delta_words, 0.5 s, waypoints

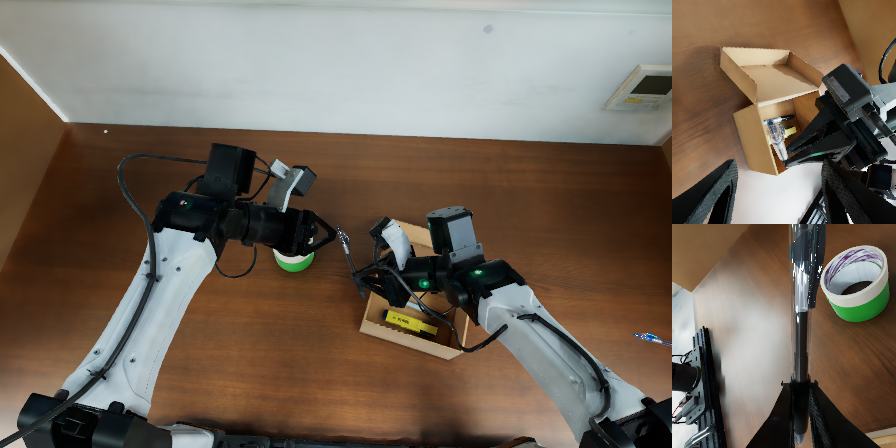R 46 665 227, -83 54 14, 46 51 73, 11. L -22 583 275, 77 61 17, 61 -64 -47, 50. Camera 848, 0 89 45, 100 0 0

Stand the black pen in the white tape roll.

R left 4 up 18 near 2 tipaway 2 tipleft 1 close 4 L right 24 down 11 near 1 tipnear 2 cw 1 tipright 2 close 1
